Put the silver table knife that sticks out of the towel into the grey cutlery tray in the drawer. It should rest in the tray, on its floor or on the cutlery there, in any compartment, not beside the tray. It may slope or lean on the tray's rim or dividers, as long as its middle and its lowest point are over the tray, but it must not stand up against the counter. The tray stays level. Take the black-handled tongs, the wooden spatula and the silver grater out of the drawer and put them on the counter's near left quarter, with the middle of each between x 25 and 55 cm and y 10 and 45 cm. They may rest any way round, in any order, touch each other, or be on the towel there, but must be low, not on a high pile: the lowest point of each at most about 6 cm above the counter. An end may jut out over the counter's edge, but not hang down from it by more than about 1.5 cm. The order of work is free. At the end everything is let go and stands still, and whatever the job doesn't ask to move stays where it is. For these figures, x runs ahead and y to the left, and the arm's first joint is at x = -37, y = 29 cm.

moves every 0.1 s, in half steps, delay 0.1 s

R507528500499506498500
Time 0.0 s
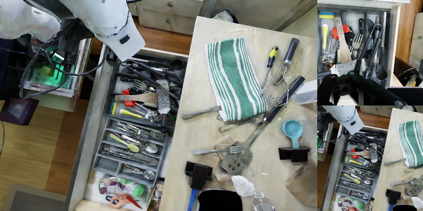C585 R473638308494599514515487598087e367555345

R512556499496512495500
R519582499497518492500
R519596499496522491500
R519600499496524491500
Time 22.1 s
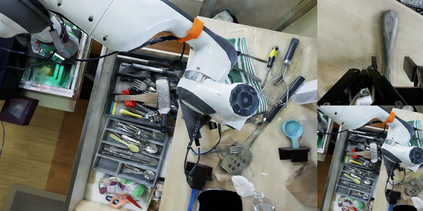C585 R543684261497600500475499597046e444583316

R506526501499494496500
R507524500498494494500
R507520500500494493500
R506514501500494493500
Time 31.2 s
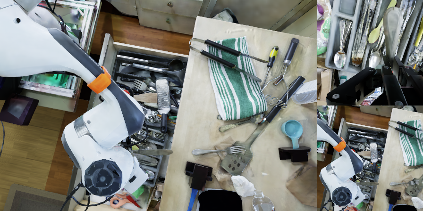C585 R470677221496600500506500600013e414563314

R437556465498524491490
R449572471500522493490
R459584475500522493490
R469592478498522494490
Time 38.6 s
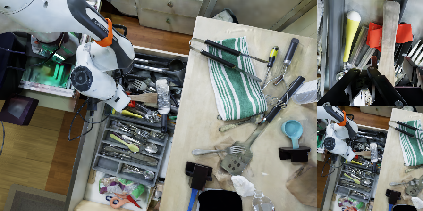C585 R468712279523597500502500600045e411558327

R509488506
R508488507
R506492505
R502496503
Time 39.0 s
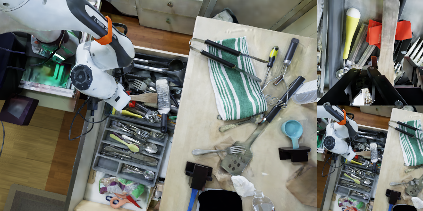C585 R470711279524597499501501600045e410558328

hold
hold
hold
hold
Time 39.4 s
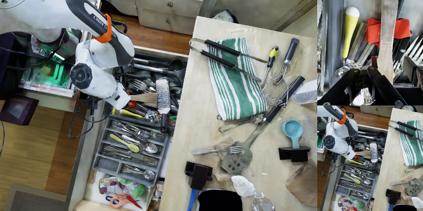C585 R470710280524597499502501600045e410557329

hold
hold
hold
R507520502
R515540504502498499500
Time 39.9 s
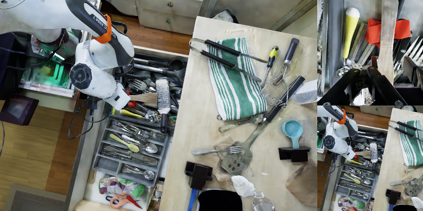C585 R469710280524597499503500600045e411558328

R520556503
R525564497498494501500
R523564488497494502500
R521560482497494502500
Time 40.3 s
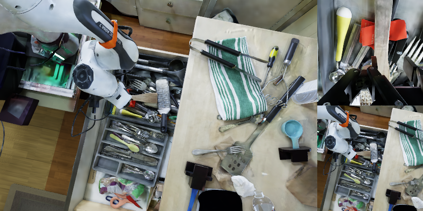C585 R471716283525597501502498600045e415560325

R517552480497496502500
R515546477
R515540479
R511532482
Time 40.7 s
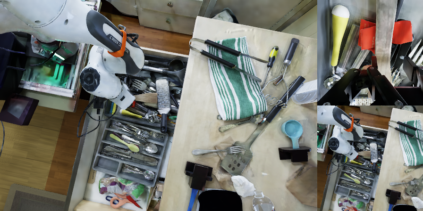C585 R472721282524597502501498600045e419563321

R510530483
R510530483
R510530483
R508526484
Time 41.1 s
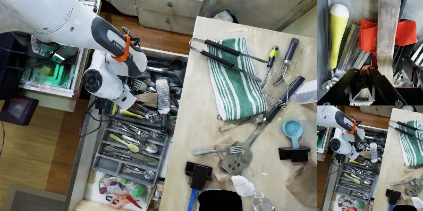C585 R473723282524597502501498600045e421565318

R507522485
R507518485
R507516485
R504514485
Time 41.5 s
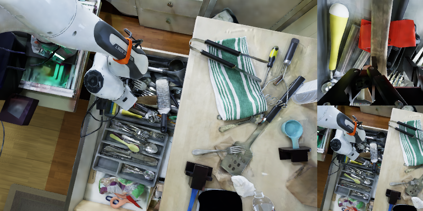C585 R474724282524597502501498600045e422566317

R504514485
R503512488
R501510492
R502506496
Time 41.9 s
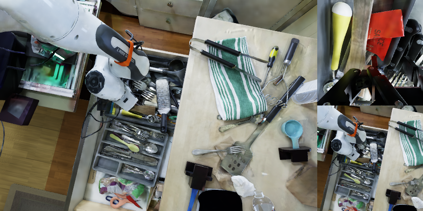C585 R474726280524597501500499600045e423567315

hold
hold
R501496502
R498496501
